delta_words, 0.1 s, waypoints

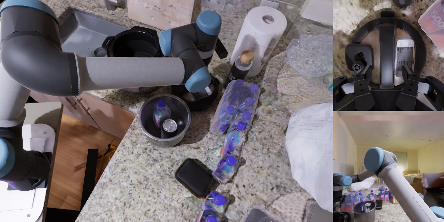R 134 739 553, 1 100 6, 38 5 -92, 55. Camera 878, 0 89 45, 100 0 0

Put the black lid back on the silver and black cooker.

R left 1 down 5 away 2 tipaway 0 open 1
